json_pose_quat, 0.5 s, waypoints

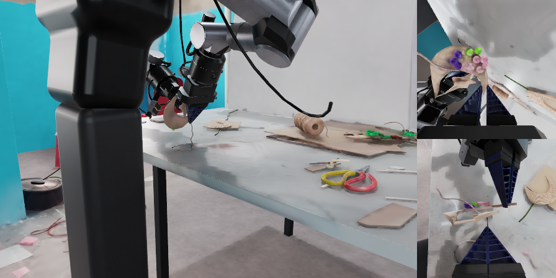R 279 89 65, 7 57 -82, 99 -13 0, 2. L 327 140 78, -4 -85 -52, 72 34 -60, 12. Camera -375 -754 248, 64 74 -22, 76 -65 0
{"right": {"position": [0.279, 0.089, 0.065], "rotation": [0.199, -0.717, -0.629, -0.225], "gripper": 0.002}, "left": {"position": [0.327, 0.140, 0.078], "rotation": [0.179, 0.352, 0.798, -0.456], "gripper": 0.012}}

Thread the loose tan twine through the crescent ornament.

{"right": {"position": [0.280, 0.093, 0.069], "rotation": [0.203, -0.715, -0.628, -0.231], "gripper": 0.000}, "left": {"position": [0.326, 0.139, 0.077], "rotation": [0.175, 0.353, 0.797, -0.457], "gripper": 0.000}}
